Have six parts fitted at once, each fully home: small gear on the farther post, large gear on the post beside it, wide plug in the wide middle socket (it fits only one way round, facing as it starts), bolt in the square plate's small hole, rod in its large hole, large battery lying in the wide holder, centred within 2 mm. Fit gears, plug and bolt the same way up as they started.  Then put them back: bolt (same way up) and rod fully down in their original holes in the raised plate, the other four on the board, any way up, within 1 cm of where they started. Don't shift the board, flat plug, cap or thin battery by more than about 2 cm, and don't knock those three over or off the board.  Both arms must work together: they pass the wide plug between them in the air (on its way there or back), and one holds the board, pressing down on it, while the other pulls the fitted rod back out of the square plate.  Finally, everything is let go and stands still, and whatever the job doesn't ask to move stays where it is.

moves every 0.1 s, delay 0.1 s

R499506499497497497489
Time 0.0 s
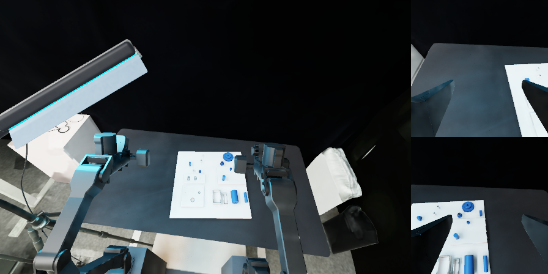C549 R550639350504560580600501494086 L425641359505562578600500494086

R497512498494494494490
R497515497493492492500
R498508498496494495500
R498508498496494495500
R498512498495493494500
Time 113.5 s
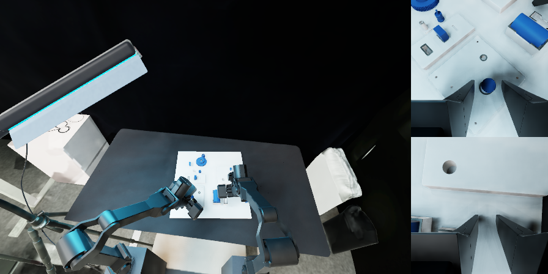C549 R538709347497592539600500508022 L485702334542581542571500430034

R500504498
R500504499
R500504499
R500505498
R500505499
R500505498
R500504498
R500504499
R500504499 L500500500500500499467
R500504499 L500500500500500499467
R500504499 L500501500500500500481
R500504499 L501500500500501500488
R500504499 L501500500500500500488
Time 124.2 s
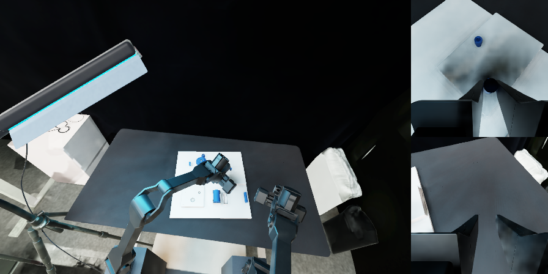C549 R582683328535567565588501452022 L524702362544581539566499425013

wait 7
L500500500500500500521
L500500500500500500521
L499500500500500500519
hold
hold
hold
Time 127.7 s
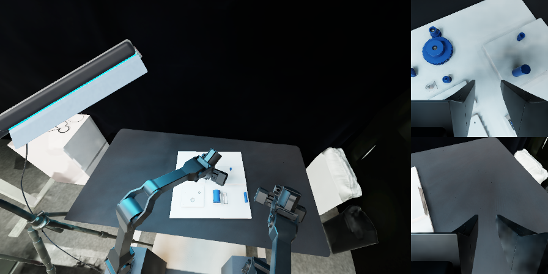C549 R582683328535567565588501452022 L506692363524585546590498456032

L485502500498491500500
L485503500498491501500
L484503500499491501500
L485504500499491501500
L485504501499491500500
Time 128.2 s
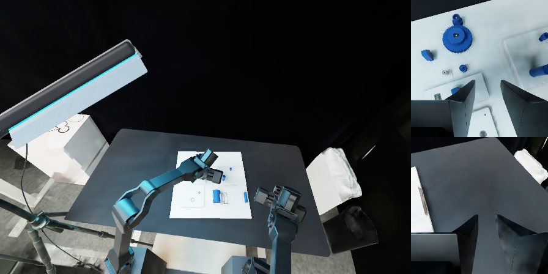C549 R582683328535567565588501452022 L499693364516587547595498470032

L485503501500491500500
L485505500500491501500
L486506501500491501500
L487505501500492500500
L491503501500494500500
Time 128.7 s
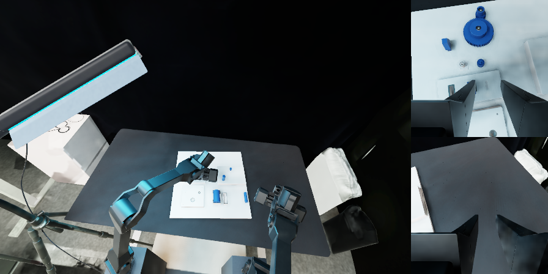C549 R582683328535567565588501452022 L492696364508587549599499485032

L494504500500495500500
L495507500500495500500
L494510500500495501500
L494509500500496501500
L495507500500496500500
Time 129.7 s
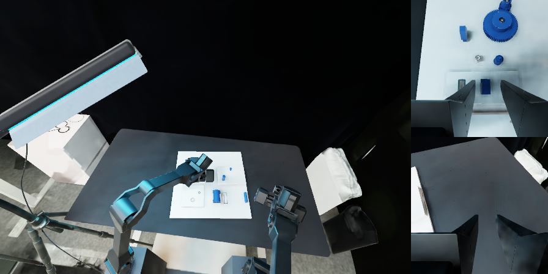C549 R582683328535567565588501452022 L487701364501587550600500499032

L500504500
L499505500
L500506500
L500505500
L500505500
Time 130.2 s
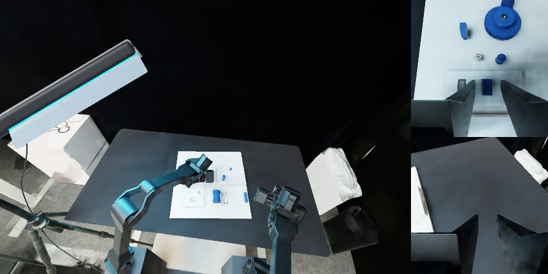C549 R582683328535567565588501452022 L487703365500587550600500499032

L500505500
L500505500
L499505500
L499506499
L500505499
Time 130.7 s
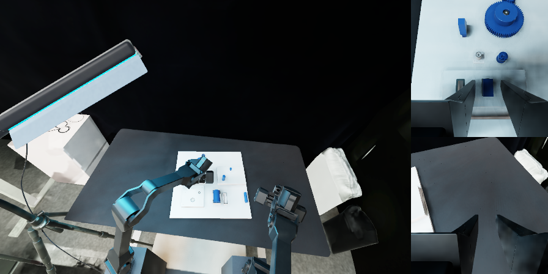C549 R582683328535567565588501452022 L487705364501587550600500499032

L500502500
hold
hold
hold
R494500501500498498508 L500501499500500500469
R488499502501496497508 L500501500500500500469
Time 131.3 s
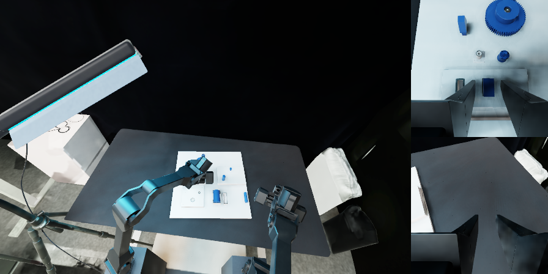C549 R581683329535567566588500453026 L487706364500587550600500499018

R485500502502494497500 L500500500500500500483
R485500502502493497500 L500499500500500500492
R491500501501496498500 L500500500500500500492
R490500501501496498500 L500497500500500500492
R488499502502495497500 L500494500
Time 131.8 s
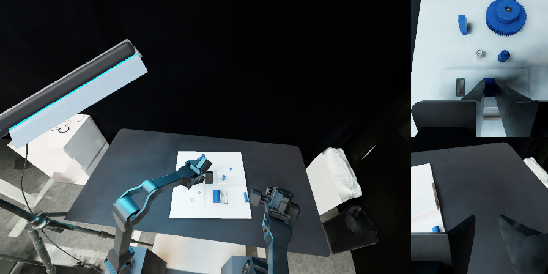C549 R575683329532564570592497461029 L487706364500587550600500499009

R485499503502494497500 L501492500
R485500503502494497500 L500491500
R485500502502494497500 L500491500
R491500501502496498500 L500495500
R491499501502496498500 L500495499498499498492
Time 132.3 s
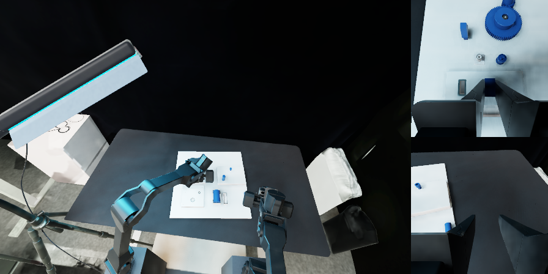C549 R568683331528560575595494470029 L487703365500587550600500499009

R488500502502495498500 L500493497496498496492
R485500503502494498500 L501492497495497495492
R486500502502494497500 L502491497496498495492
R486500502502494497500 L501491498496498496492
R485500502502494497500 L501491497495498496492
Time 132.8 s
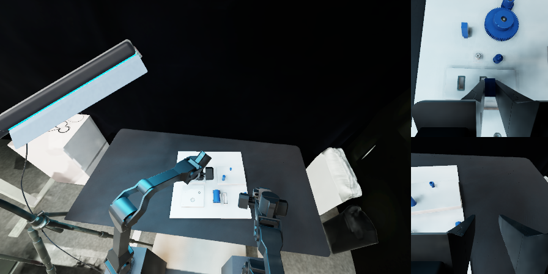C549 R561682332522556580597490480029 L487699364505590544600493503009

R485500502502494498500 L501491496495497495492
R485499502503494498500 L502492496496498495492
R485499502503494498500 L502492496496498496492
R484500502503493497500 L502491496495498496492
R491500501502496498500 L501494497497498497492
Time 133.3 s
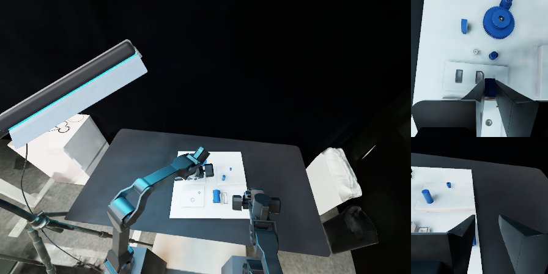C549 R553682334515552584599487490029 L488694362510593537599487508009

R491500501502496498500 L501495498497498497492
R489500502502496498500 L501494497496498497492
R485499502502494498500 L501492496496498496492
R485499502503494498500 L501492496496497496492
R485500502503494498500 L501492496495497496492
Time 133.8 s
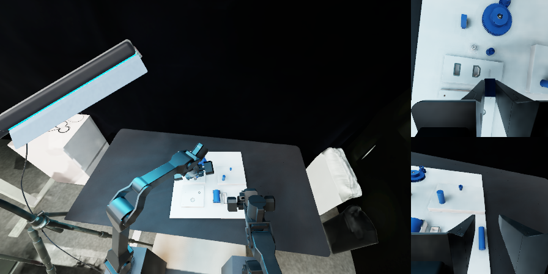C549 R547682335510548587599484498029 L489691360514594531597481513009

R490500502502496499500 L501493497497498497492
R490500502502496499500 L501495497497499497492
R487500502502495499500 L502495496496498496492
R485500502503495498500 L501493497495498496492
R485499502503495498500 L501492496495498496492
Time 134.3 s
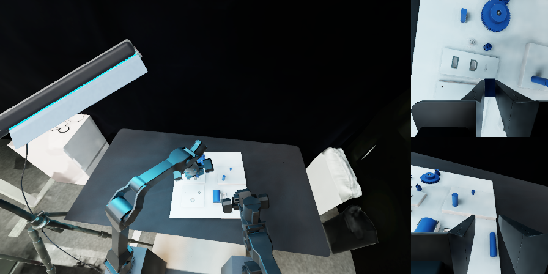C549 R541681336503543590598481506029 L490688359518595525595476519009

R486500502503495498500 L501493495496497496492
R487501501502495499500 L501495496496498497492
R488500501502496499500 L502494497496498497492
R486500502503495499500 L502494496496498497492
R485500503503495499500 L501494496496498497492
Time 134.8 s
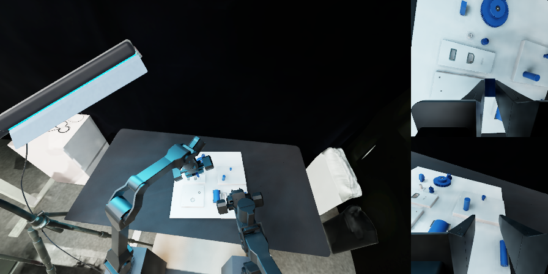C549 R534681337496539592597479513029 L490685357523595520593473523009

R485500502503495499500 L502494495496498497492
R485499502503495499500 L502494496496498497492
R485500502503495498500 L502495496496498497492
R491500501502497499500 L501496497497498498492
R491500501502498499500 L501497497497499498492
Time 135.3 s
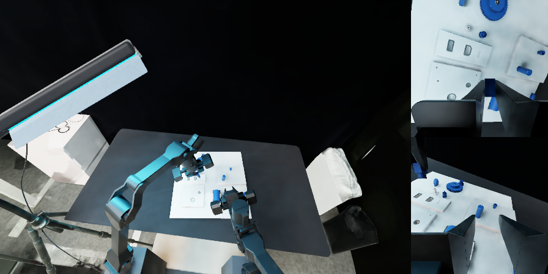C549 R527680338489534593595475520029 L491682356527595515591470529009

R488500502502497499500 L501496496497499498492
R485499502503496499500 L502495496496498497492
R486499502503496500500 L502495496496498497492
R486500502503496499500 L502495495496498497492
R486500502503496499500 L501495496496498498492
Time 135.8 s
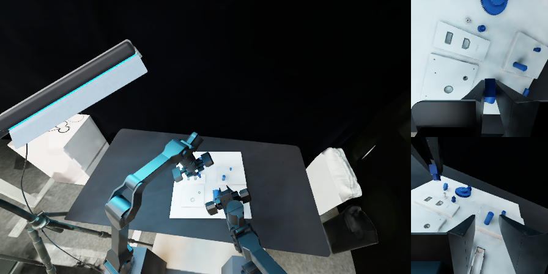C549 R520680339484530594593474525029 L492680354531595510589468533009

R486500502503496499500 L502496496496498498492
R486500502503496500500 L501498497
R486500502503497500500
R485500502503497500500
R486500502503497499500
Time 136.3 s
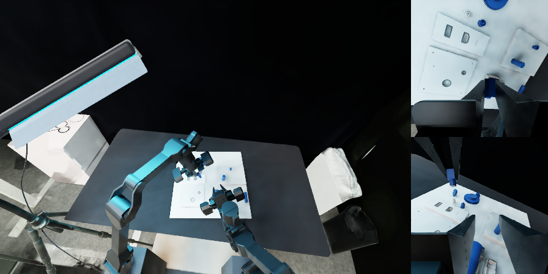C549 R513680341478526594591471530029 L492678353532594507587467536009

R487499502503497499500
R488498502503497500500
R489499502502498500500
R489499502502498500500
R491500501
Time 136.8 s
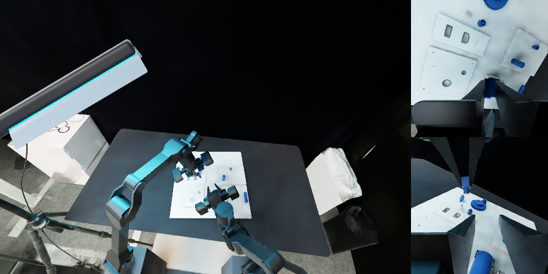C549 R507680342473522594589469532029 L492678353532594507587467536009

R492499501502498500500
R494499501
R494499501502499500500
R494500501
R494499501501499500500
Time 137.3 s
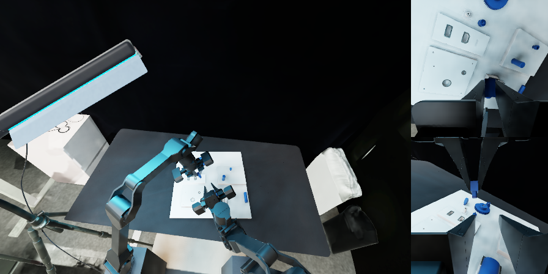C549 R503680342472519594589468533029 L492678353532594507587467536009

R495500501
R495499501501499500500
R496500501501499500500
R495499501
R495500501501499500500
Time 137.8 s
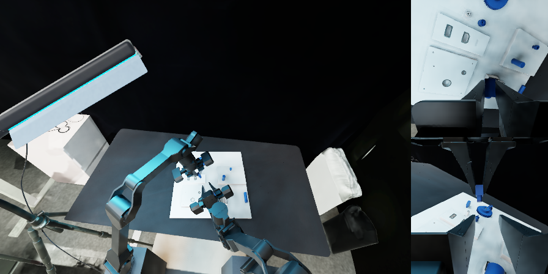C549 R501680343470518594588468534029 L492678353532594507587467536009

R495500501
R496500500501499500500
R495499501
R496500501501499500500
R496500501
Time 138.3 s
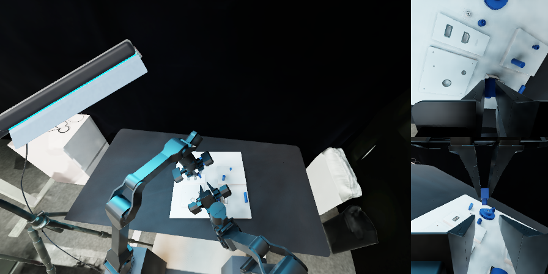C549 R499680343468517593588467535029 L492678353532594507587467536009

R498500500
hold
hold
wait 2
R498500504
R497500508
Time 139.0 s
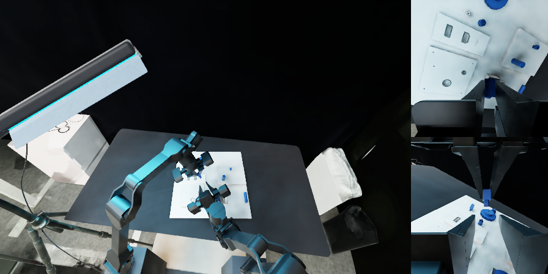C549 R498680343468516593587467536029 L492678353532594507587467536009

R497499509
R498499508
R498500507
R498500506
R498499506
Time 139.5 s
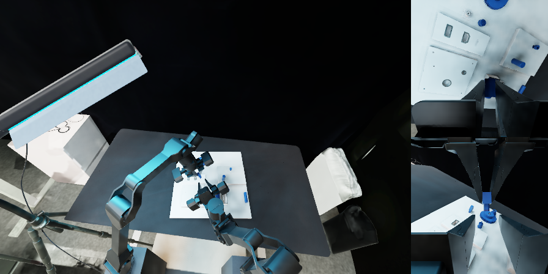C549 R497680347468516593588467536029 L492678353532594507587467536009

R498499506
R499499505
R499500504
R499500504
R498501505
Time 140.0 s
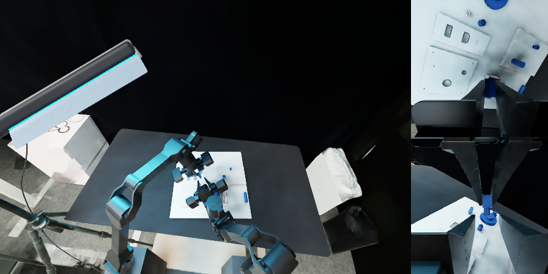C549 R496680349468516593588467536029 L492678353532594507587467536009

R499499505
R499499504
R498499505
R498501505
R498500504
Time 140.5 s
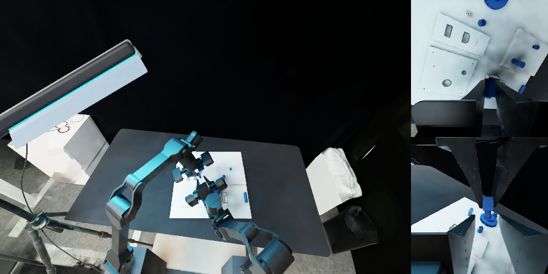C549 R495680352468516593588467536029 L492678353532594507587467536009

R499500503
R499499502
hold
hold
hold
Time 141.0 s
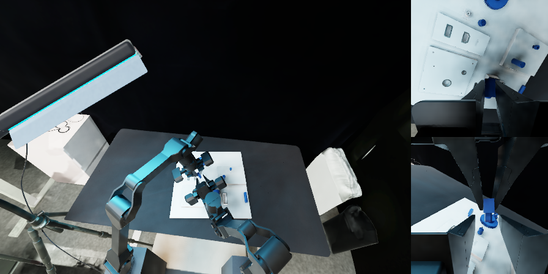C549 R495680353468516593588467536029 L492678353532594507587467536009

R501501499501500501471
R502502499501500501471
R501502499500500500485
R500501500500500500495
R500501500500500500495
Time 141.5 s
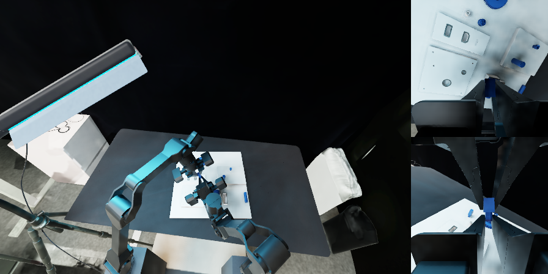C549 R495681352468515593588468536006 L493679353532594507587468536009

R500502500499500500495
hold
hold
hold
hold
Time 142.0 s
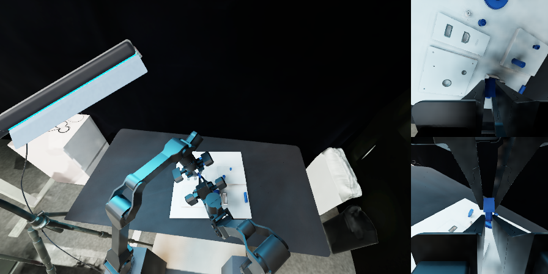C549 R495681352468515593588468536006 L492679353532594507587468536009

L500499500500500500524
L499499500500500500524
L499500501500500500521
hold
hold
hold
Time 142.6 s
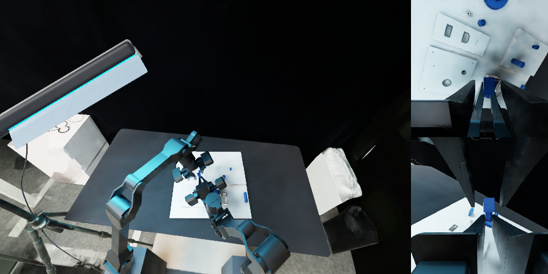C549 R495681352468516593587468536006 L492678353532594507587467536032

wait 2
L499495500
L496489499
L495486499
L495486498
L497490499
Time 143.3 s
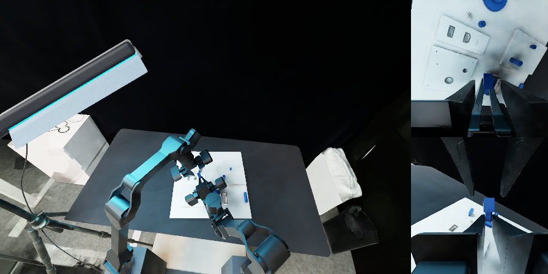C549 R495681352468516593588468536006 L491674353532594507587468536032

R505501503498501499495 L492495501502502500500
R509502506496503498495 L488496502504504501500
R511503507495503498495 L486495503506504502500
R510503508494503498495 L486495503506504502500
R507502506496502499495 L490497502504503501500
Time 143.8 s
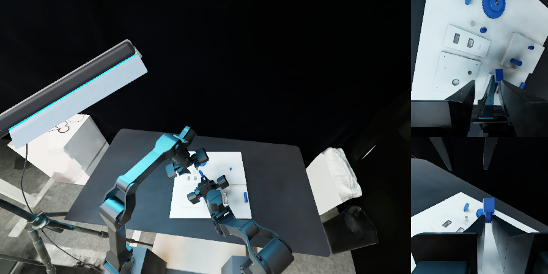C549 R499682355472523593588468534006 L485671354531594511590467530032

R507503505496502499495 L490497502504503501500
R509503506495502499495 L488497503505504502500
R511503508494503498495 L485497504505504503500
R511503508494503499495 L485497503505504503500
R510503507494503499495 L486497503505504503500
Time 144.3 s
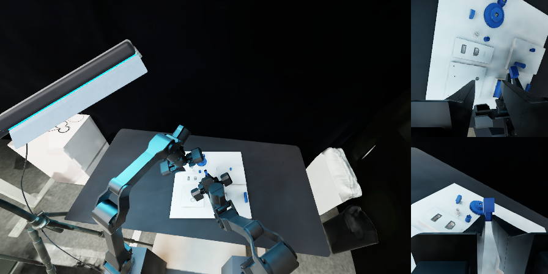C549 R504684358477532592589469533006 L479669355530594517592467521032

R509503506495502499495 L488497503505504502500
R508503506495502499495 L487497503505504502500
R509503507495502499495 L486497503504504503500
R510503507494503499495 L485496503505504504500
R510503507494503499495 L486497503505504504500
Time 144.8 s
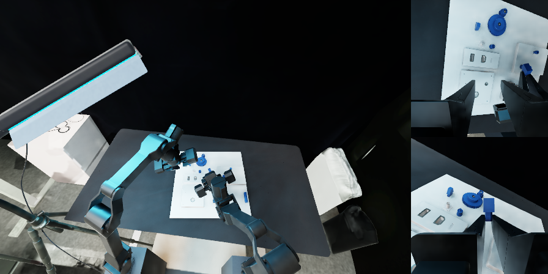C549 R509686361482541589590471531006 L473667357527594522595470512032

R510502508494503499495 L486497503505503503500
R509503507495503499495 L487497503504503502500
R509504506495503500495 L486496503504503503500
R509504506494503500495 L487497503504504504500
R510503507494502500495 L486497503505503504500
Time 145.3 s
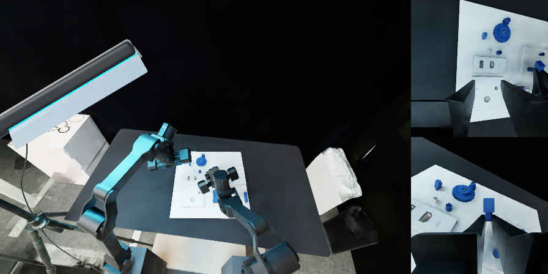C549 R514688365487550586592473529006 L466665359524593528596474504032

R510504507494502500495 L486497503505504504500
R510504507494503500495 L485496503505504504500
R509503507495503499495 L486496503504503504500
R509503506494503499495 L486497503504503504500
R509503506494503500495 L486497503504503504500
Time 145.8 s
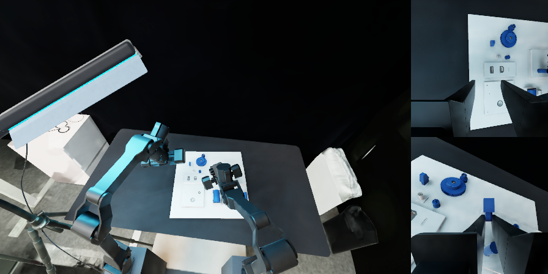C549 R519690368491558581593475528006 L459664360520592534598480497032

R510504507494503501495 L485498503504503505500
R510504507494503501495 L485497503504503505500
R510503507495503500495 L485497503504503505500
R509503506495503500495 L486497503504504504500
R509504506494503500495 L486497503503503504500
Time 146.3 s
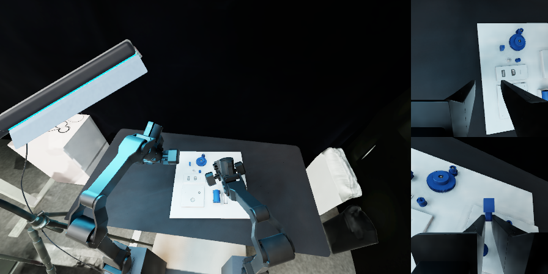C549 R524692371495566575595479525006 L452662362516590540599488489032

R509504506494503501495 L486498503503503505500
R509503506494503501495 L485497503504503505500
R509504506494502501495 L485498503504503505500
R509504507494502500495 L485498503503503505500
R509503507495503501495 L486498503503503505500
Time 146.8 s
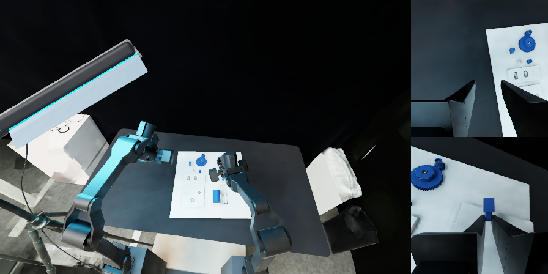C549 R529694374498573568596483522006 L444661364511589544599496484032

R511503507494504501495 L492498502502502503500
R511504507493503501495 L497499501
R512505508493503501495
R511505508493504501495
R510503507494504502495
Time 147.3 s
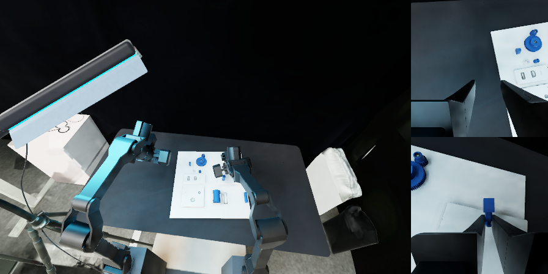C549 R535696378501580559598486517006 L442661365509588546598499482032

R510504507494503502495
R511504507493503502495
R512504508493504502495
R512504508493504502495
R510504507494503501495
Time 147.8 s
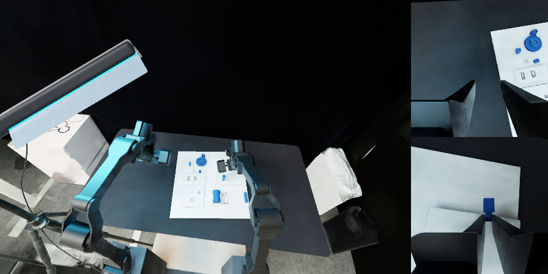C549 R541698381502587549599492512006 L442661365509588546598499482032

R510504507494503502495
R510504507494503502495
R508505506494503502495
R509505505494503501495
R507503505495503502495
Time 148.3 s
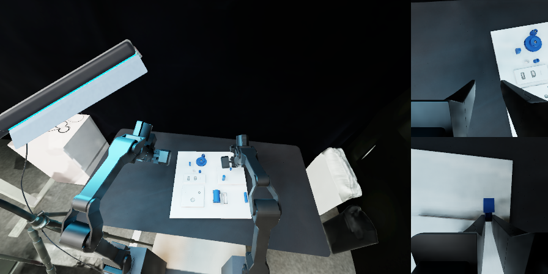C549 R546701384502592540600495507006 L442661365509588546598499482032

R507503505496503502495
R504502503497501501495
R503503503498501501495
R504505502497501501495
R504505503497501501495
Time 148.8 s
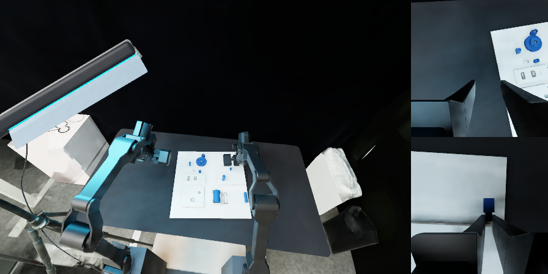C549 R548703386501594535600498504006 L442661365509588546598499482032

R504504502497501501495
R502503502
R502503502498501501495
R502502503
R502502503498501501495
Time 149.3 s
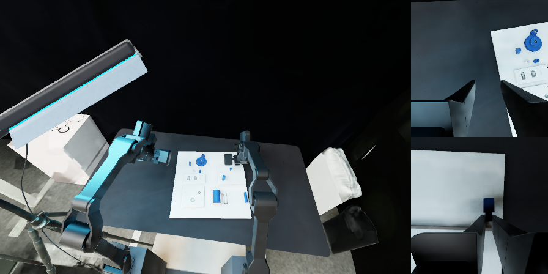C549 R550705386500595531600499502006 L442661365509588546598499482032

R503503502
R501503501498501500495
R500503501
R499503501
R500504500
